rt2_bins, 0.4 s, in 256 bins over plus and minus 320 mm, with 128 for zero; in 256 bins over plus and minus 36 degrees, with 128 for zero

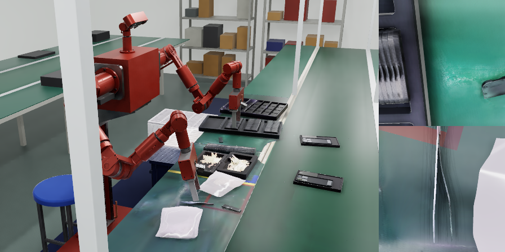R 434 -327 56, 22 6 -97, 26 -97 0, 79. L 401 417 85, 2 2 -100, 3 -100 -2, 94. Camera 896 -1679 841, -32 88 -34, 94 34 0

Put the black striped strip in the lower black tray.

0 128 128 120 125 142 128 170 127 124 128 127 131 128 0
